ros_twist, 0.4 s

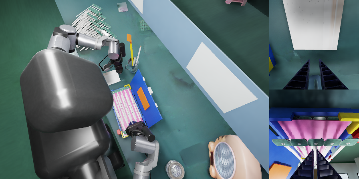R 206 -29 72, 4 52 -85, -100 7 0, 9. L 304 383 44, -2 0 -100, 11 99 0, 24. Camera 142 -192 969, 19 37 -91, 89 -46 0

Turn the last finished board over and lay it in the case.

right_twist: {linear: {x: -0.005, y: 0.001, z: -0.042}, angular: {x: 0.00, y: 0.01, z: -0.04}}
right_gripper: {position: 0.000}
left_twist: {linear: {x: -0.006, y: 0.000, z: -0.065}, angular: {x: 0.02, y: 0.01, z: 0.00}}
left_gripper: {position: 0.078}
